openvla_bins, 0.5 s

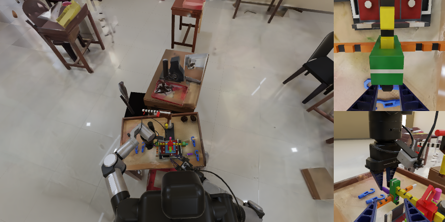R 38 319 1084, -77 -54 34, 63 -71 31, 36. L -125 270 1245, 10 50 86, 1 87 -50, 28. Camera 1338, -2 -50 -87

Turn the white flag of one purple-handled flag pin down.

128 128 128 128 128 128 88 129 132 134 128 128 128 58
